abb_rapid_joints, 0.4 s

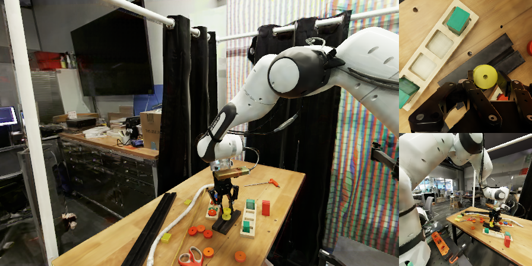R joints -3 44 -8 -98 12 125 6, 580 -82 56, -28 13 -95, 41 91 1, 36. Camera 108 480 561, 72 -65 -22, -68 -73 -5
MoveAbsJ [-3.0,44.1,-7.6,-98.4,12.1,125.1,6.2], vmax, fine, tool0;
g_MoveTo 35.7;

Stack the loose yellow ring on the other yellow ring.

MoveAbsJ [-3.6,47.0,-7.4,-94.7,12.2,122.2,6.1], vmax, fine, tool0;
g_MoveTo 20.3;
